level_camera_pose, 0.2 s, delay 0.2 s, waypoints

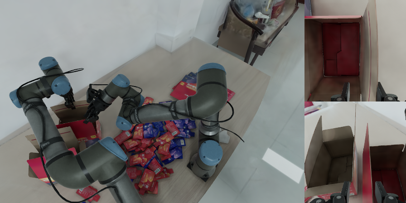R -358 802 521, -71 64 -28, -27 12 96, 40. L -464 823 631, 1 100 0, -26 0 97, 40. Camera 1097, 0 78 62, 100 0 0
R411701380429564472473512596040 L384706408501600500474500597040

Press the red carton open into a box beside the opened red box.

R412696381428564473475512596040 L384700408501600500474500596040
